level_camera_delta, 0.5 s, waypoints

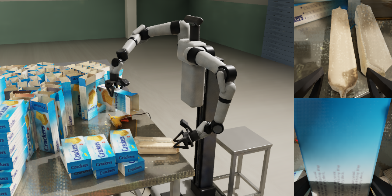R -195 634 1808, 0 100 0, -65 0 -76, 56. L 155 814 1514, -89 45 8, 7 -3 100, 62. Camera 871, 0 34 94, 100 0 0

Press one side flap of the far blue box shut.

R500500500500500500494 L457431532504520504501
